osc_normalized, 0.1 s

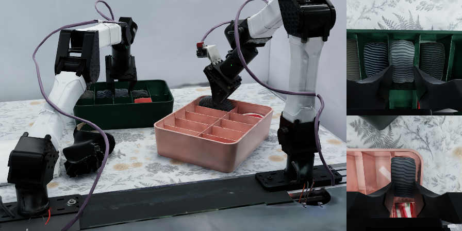R 360 -219 89, 44 45 -78, 72 -69 1, 36. L 561 48 78, 63 -4 -78, -7 -100 -1, 43. Camera -862 207 539, 91 -21 -36, -23 -97 0

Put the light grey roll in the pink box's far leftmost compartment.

[0.000, 0.000, 0.000, 0.002, -0.004, 0.000, 0.23, -0.005, 0.003, -0.009, 0.002, 0.011, -0.001, 0.04]
